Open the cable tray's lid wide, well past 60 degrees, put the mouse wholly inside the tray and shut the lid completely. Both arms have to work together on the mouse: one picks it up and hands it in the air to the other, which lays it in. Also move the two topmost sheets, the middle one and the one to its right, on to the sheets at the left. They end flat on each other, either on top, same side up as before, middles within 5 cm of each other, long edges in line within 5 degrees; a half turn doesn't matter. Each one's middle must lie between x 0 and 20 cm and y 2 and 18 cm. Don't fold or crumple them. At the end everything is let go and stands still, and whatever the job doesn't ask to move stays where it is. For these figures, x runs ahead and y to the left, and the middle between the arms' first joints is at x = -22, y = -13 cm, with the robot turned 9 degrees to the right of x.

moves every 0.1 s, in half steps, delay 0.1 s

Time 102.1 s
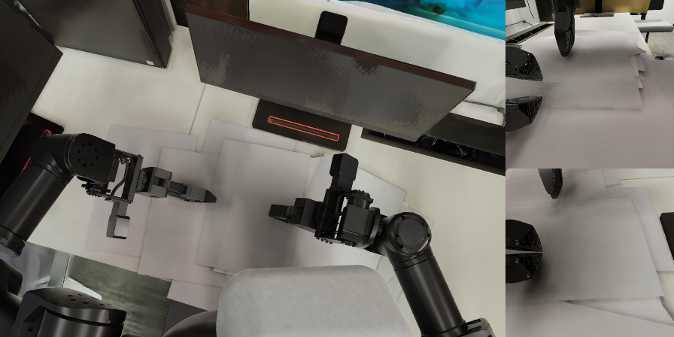C578 R506775286445582515579557478000e584714209 L474773292580558484444582511019e393692248

R514496499 L503490497501500504494
R528500495 L510498498502500508494
R533502494 L514496497502500510495
R532502494 L516496496503500512500
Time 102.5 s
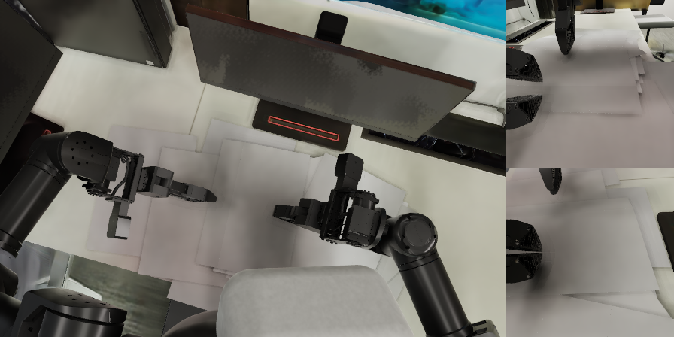C578 R509774285445582515579557478000e586713208 L475772292577562485439578512015e392692247

R532500494 L516498496503502512500
R532500494 L516498496502502510500
R530500495 L516496496502500510494
R531502492 L516496498504500509494
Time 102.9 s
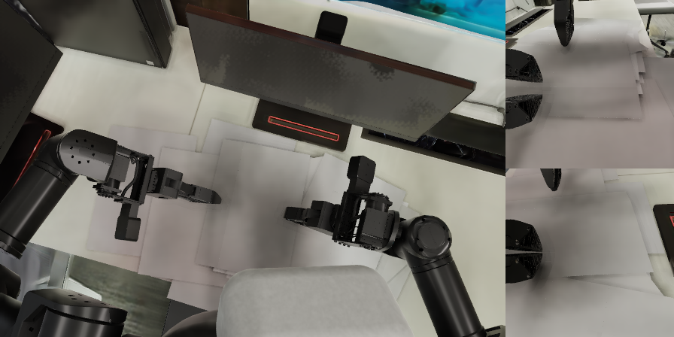C578 R515774284445582515579557478000e590711206 L478772291571569486433573513013e393693247

R531500492 L516498496502500510495
R532502494 L517498496502500510500
R530500495 L517498496502502510500
R532502494 L517498494502502510500
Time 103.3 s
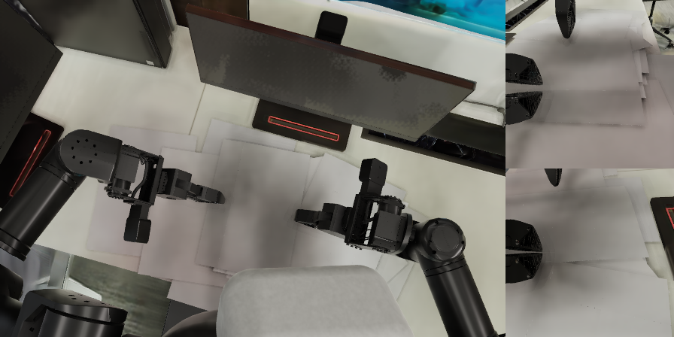C578 R521774283445582515579557478000e593710205 L480773290566574487427567515007e393694246

R531504492 L519498495502500510494
R531506492 L523498494502500508494
R531508492 L525498492501502506500
R532508494 L525498494502502508500
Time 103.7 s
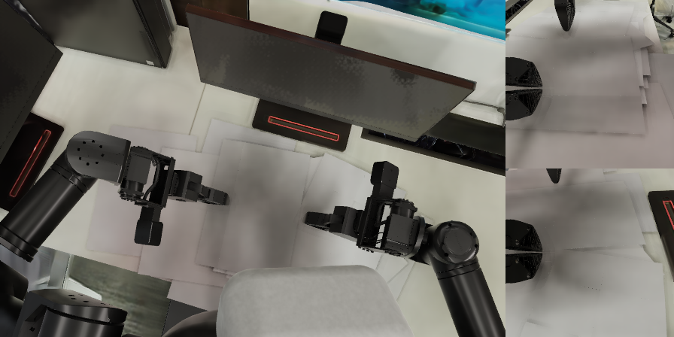C578 R526775282444582515579558479000e597708203 L484773290561579488423562515000e395695247

R533510494 L523498494502502508500
R533510492 L525498494501502506500
R521508495 L527498493
R510504498 L531498492
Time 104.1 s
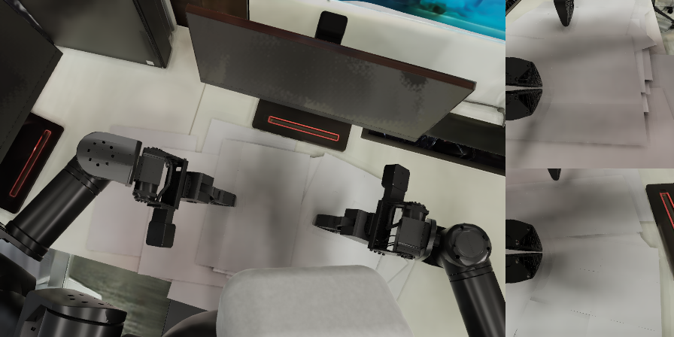C578 R531776281445582515579557478000e599707202 L488773289557582489420558516000e397697247

L533500492
L533500494
L533498494
L531498492
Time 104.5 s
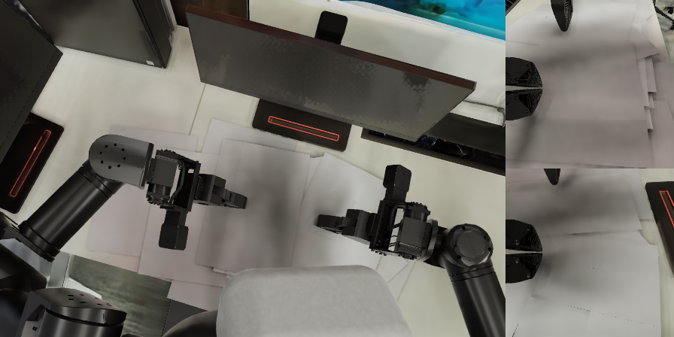C578 R532776281445582515579557478000e599706202 L494773288557582489420558517000e401700248

L531498492
L531498492
L533498492
L533500492
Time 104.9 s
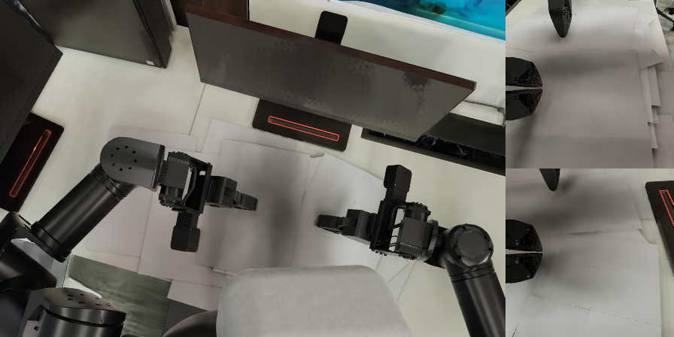C578 R532776281445582515579557478000e599706202 L500773287557582489420558516000e404702248

L533500492
L532500494
L530500495
L526500496
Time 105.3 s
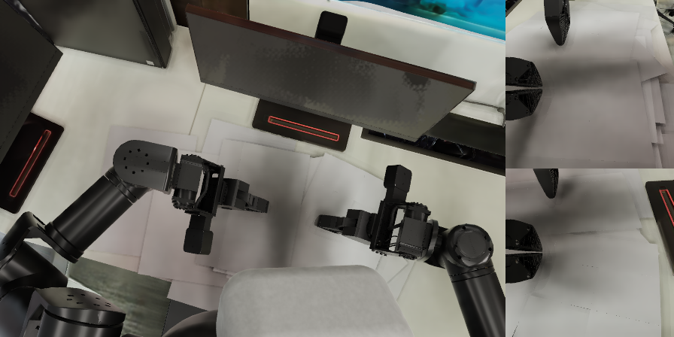C578 R532776281445582515579557478000e599706202 L506773286557581489420558517000e407705248

L517502496
L516504496
L517504496
L517504496
